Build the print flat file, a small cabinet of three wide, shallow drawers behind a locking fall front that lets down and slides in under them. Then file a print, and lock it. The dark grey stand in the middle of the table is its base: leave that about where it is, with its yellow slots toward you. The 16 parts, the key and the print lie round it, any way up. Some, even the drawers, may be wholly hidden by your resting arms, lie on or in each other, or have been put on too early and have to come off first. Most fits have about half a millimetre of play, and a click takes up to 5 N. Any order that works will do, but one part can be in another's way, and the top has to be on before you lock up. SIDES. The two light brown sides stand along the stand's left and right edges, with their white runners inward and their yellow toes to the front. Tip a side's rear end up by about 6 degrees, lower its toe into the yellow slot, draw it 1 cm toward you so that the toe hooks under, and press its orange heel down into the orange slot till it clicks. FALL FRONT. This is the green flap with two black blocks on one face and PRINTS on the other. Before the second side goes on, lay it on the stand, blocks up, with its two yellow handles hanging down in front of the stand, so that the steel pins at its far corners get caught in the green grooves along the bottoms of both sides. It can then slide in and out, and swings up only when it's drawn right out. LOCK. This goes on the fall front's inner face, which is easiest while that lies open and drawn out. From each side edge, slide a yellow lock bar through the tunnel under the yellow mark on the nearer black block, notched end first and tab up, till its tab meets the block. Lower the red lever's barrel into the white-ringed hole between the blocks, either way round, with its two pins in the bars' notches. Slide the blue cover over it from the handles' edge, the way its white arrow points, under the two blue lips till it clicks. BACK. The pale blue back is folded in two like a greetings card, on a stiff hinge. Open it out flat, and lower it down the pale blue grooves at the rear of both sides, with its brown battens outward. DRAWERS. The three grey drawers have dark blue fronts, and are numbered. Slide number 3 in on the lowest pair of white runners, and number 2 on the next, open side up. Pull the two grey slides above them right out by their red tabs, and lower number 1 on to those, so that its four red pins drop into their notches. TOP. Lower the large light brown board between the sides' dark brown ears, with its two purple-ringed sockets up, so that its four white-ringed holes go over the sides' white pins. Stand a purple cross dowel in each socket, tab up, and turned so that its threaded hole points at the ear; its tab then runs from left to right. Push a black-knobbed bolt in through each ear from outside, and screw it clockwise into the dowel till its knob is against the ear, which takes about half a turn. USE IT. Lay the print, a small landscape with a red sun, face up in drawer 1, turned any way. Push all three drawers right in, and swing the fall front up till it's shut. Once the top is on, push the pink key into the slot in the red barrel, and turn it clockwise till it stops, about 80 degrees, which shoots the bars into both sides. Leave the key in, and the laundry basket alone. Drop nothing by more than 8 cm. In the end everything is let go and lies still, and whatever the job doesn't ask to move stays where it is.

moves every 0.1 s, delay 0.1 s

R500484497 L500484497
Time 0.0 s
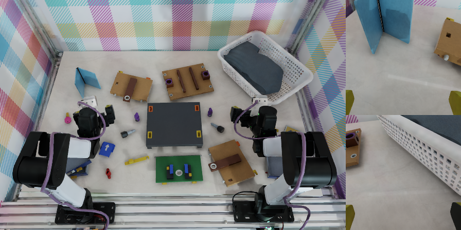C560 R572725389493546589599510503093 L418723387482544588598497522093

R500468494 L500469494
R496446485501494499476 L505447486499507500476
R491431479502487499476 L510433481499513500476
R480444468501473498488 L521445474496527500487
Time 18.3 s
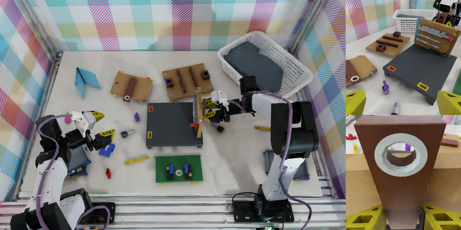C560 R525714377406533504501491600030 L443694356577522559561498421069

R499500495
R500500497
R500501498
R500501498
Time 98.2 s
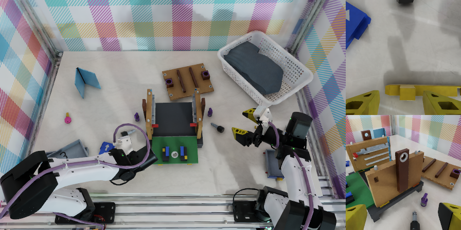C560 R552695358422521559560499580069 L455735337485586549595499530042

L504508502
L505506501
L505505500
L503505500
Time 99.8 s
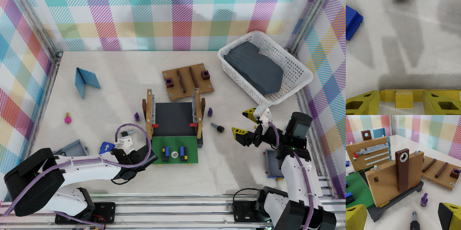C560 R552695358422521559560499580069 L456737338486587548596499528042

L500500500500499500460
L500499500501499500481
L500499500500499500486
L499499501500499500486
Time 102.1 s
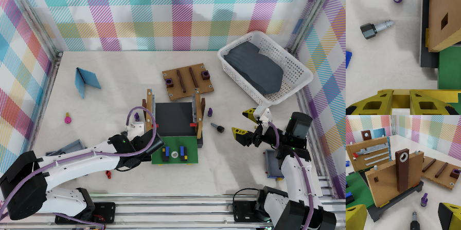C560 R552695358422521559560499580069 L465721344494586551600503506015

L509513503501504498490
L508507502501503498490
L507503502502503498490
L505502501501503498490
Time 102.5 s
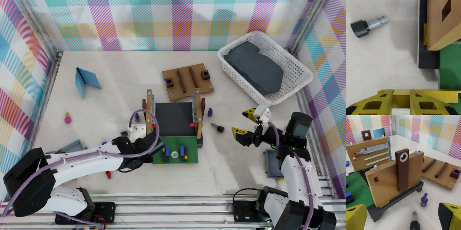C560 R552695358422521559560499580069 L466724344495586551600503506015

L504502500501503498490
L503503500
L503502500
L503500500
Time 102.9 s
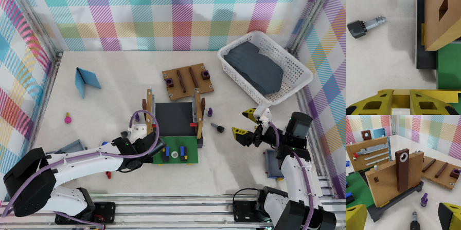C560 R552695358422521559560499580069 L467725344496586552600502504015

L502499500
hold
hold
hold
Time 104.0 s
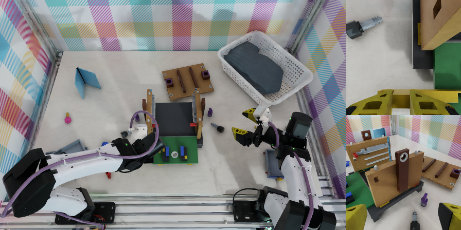C560 R552695358422521559560499580069 L468725344498585552600501503015

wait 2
L502501501
L505502502
L506502502
L508502503
L509502503
L510502504
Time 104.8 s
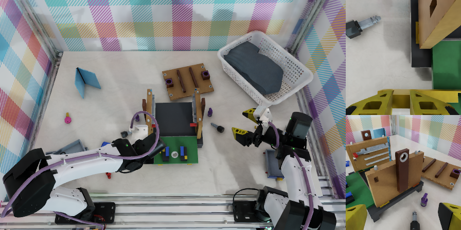C560 R552695358422521559560499580069 L468725344498586552600501502015

L510500506
L509500507
L508501504
L507501501
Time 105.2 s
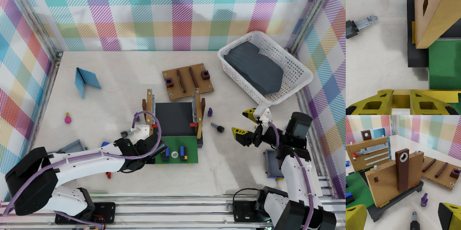C560 R552695358422521559560499580069 L469725344498586552600501501015

L509500502
L509500504501498501490
L510500506
L512500507
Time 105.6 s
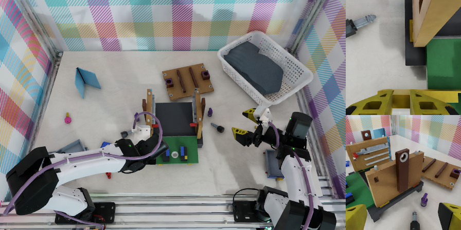C560 R552695358422521559560499580069 L470725343497586552600502501015

L514500507
L516501506501498498490
L518502505501498497490
L520503505501498496490
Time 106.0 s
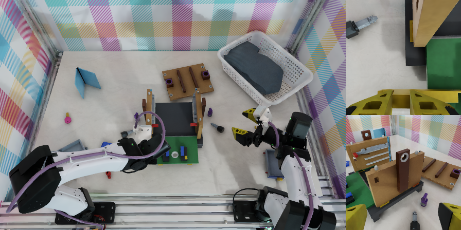C560 R552695358422521559560499580069 L470725343495585552600505501015

L520503505501498496490
L519504505501498495490
L519504505500499494490
L519504506500499494490
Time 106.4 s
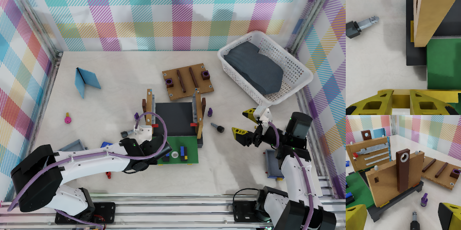C560 R552695358422521559560499580069 L470724343493585552600506502015

L519504506500499494490
L519504506500499494490
L519504506500499494490
L520504506500499494490
L520504506500499494490
L520504506500499494490
L520504506500499494490
L520504506500499494490
L520504506500499494490
L500500500500500500490
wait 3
L497501503500499497490
L494502506500499494490
L490495505500499494490
L488487504500499496490
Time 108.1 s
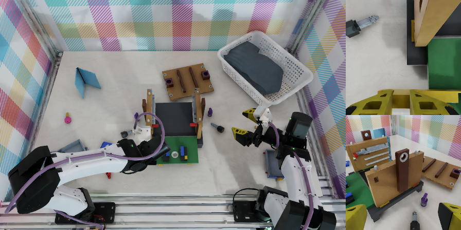C560 R552695358422521559560499580069 L468725343496585552600503503015

L495490504
L498499502
L498506501498500503490
L499509501498500503490
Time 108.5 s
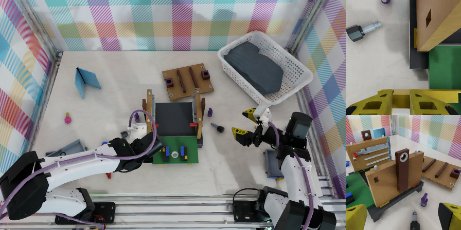C560 R552695358422521559560499580069 L468721344500584554600499503015

L501511501498500503490
L501512501
L501510502
L501508502
L500507502
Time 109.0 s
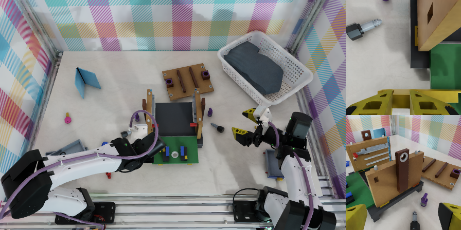C560 R552695358422521559560499580069 L468723344499585553600500503015

L500507502
L499507502
L499507502
L500506501
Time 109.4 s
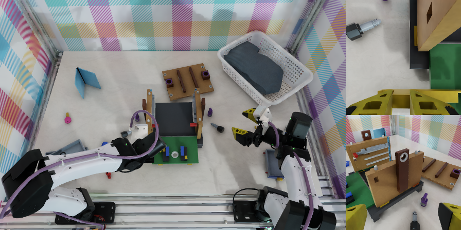C560 R552695358422521559560499580069 L468724344498585552600501503015

L500503501
hold
hold
hold
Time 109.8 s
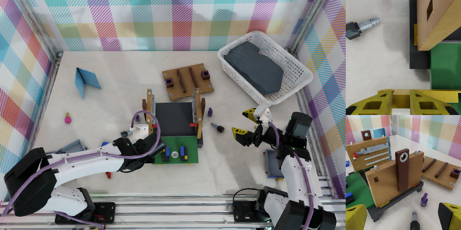C560 R552695358422521559560499580069 L469724344498585552600501502015

hold
L500503501501499501490
L501505502
L502504502
L503501502
L503501501
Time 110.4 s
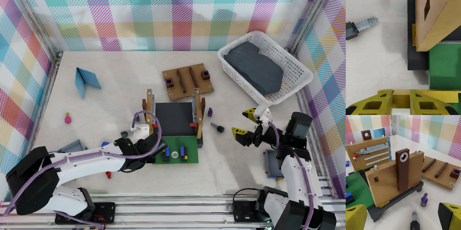C560 R552695358422521559560499580069 L469725345498585552600501502015

L504501501
L503501502
L503501503
L503501500
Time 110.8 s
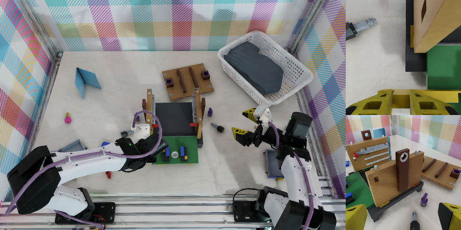C560 R552695358422521559560499580069 L470725345498585553600500503015

L503501497
L505501498
L506500499
L508500501
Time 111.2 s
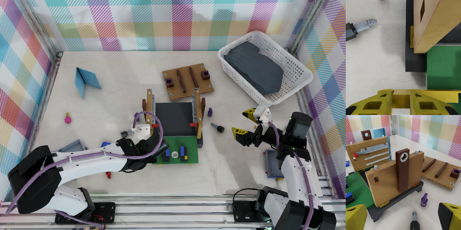C560 R552695358422521559560499580069 L470725345497584554600501504015

L510500502
L512501501
L514501500
L516502500500499497490
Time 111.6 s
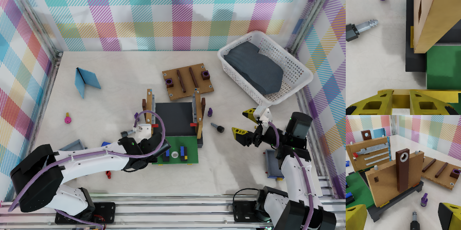C560 R552695358422521559560499580069 L470725345494585553600504504015

L518502499500500496490
L518503500500500495490
L518503500500501495490
L518503500499501495490
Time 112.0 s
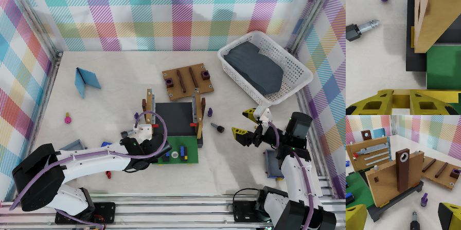C560 R552695358422521559560499580069 L470724345493584554600505505015

L518503500499501495490
L518503500499501495490
L518503500499501494490
L518503500499501494490
L518503500499501494490
L518503500499501494490
L518503500499501494490
L518503500499501495490
L518503500499501494490
L518503500499501494490
L513503500499501495490
L508503500499501495490
L504503500499501496490
L499504500499501496490
L496501499499502496490
L492499498499501497490
L488492498
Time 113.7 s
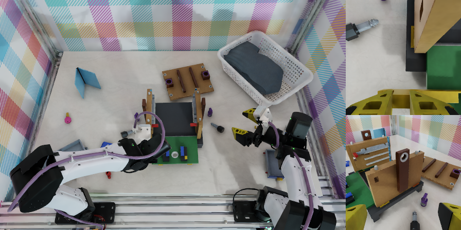C560 R552695358422521559560499580069 L470725345497584554600501504015

L485485497
L488488497
L493494496
L495500496
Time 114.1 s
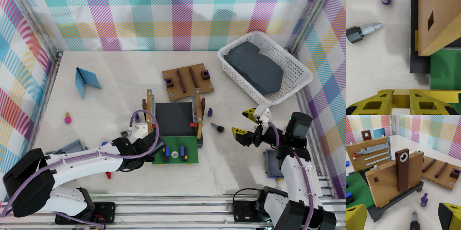C560 R552695358422521559560499580069 L468723345498584554600500504015

L497503496
L498506496
L499507496
L499505497
hold
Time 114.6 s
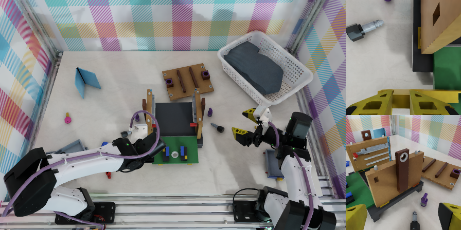C560 R552695358422521559560499580069 L468725345496585553600502504015

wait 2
L503500498
L506501497500500501490
L508500498
L508499499
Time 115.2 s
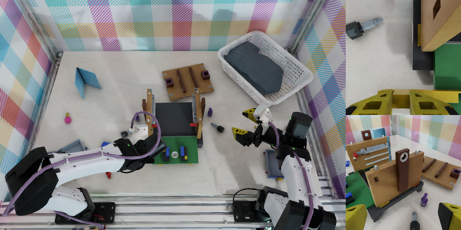C560 R552695358422521559560499580069 L468725344496584553600502505015

L508499499
L508499499
L507499498
L505499497
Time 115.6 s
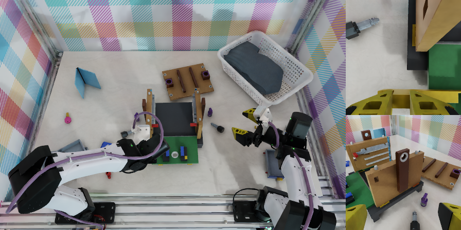C560 R552695358422521559560499580069 L470725344496584554600502505015

L504499499
L503499503
L505499502
L506498501
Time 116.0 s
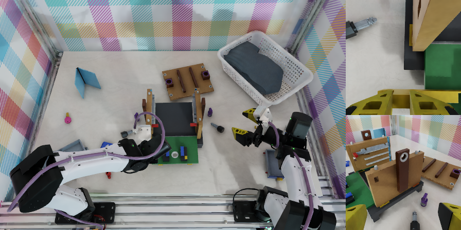C560 R552695358422521559560499580069 L471725344496584554600501505015

L508498501
L509498500
L511499500
L513500500500501498490
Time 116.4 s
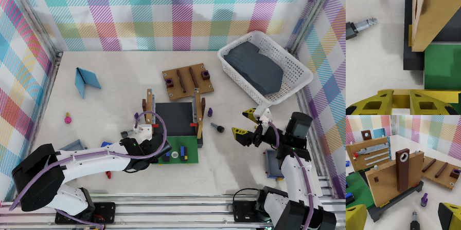C560 R552695358422521559560499580069 L471725344494584553600504505015

L515501500500501496490
L517502500500501495490
L517502500500501495490
L517502501499502495490
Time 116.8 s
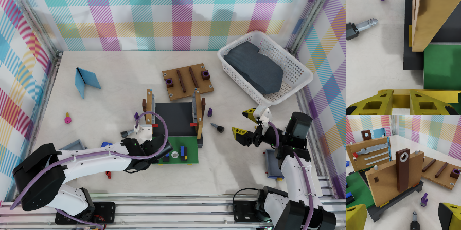C560 R552695358422521559560499580069 L471725344494584554600504505015

L517502501499502495490
L517502501499502495490
L517502501499501495490
L517502501499501495490
L517502501499502495490
L517502501499502495490
L517502501499502495490
L517502501499501495490
L517502501499501495490
L517501501499502495490
L517502501499502495490
L512502501499502496490
L507502501499501496490
L502502501499501497490
L498502500
L495500499499502498490
L490498499
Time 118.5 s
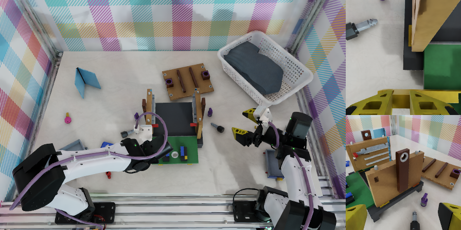C560 R552695358422521559560499580069 L471725344495584554600503505015

L487491498499502499490
L484484498499501499490
L488488498
L492495497
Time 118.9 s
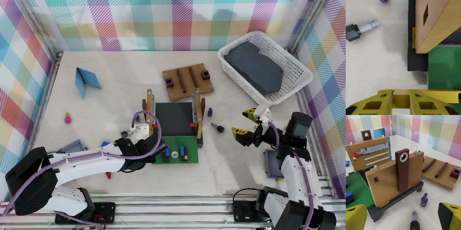C560 R552695358422521559560499580069 L469722345499584555600499504015

L495502496
L496505496
L498506497
L499507497
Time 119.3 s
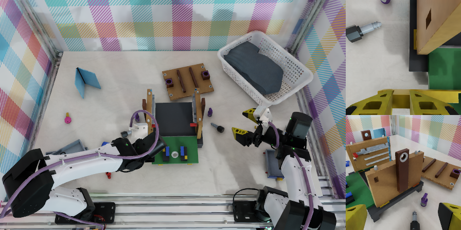C560 R552695358422521559560499580069 L469723345498584554600500504015

L499505498
L500502499
hold
hold
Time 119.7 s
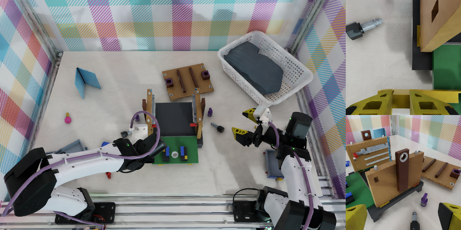C560 R552695358422521559560499580069 L468724344497585553600501504015

L502502500500500501490
L504504500500500504490
L506503500501500503490
L507501501
L506501500
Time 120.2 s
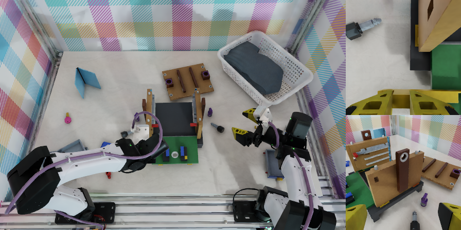C560 R552695358422521559560499580069 L469725345495584554600503504015

L507501500
L506501498
L505501497
L504501499
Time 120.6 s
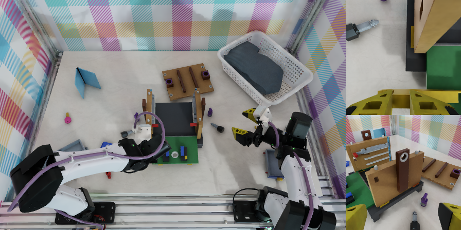C560 R552695358422521559560499580069 L470725345495584555600503505015

L504501502
L506501502
L508501501
L510501501
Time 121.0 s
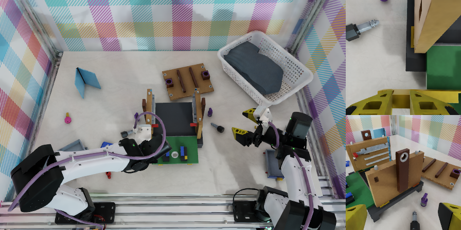C560 R552695358422521559560499580069 L470725345494584554600504505015

L511501501
L514501500499501498490
L516502500499501496490
L518502500499502495490
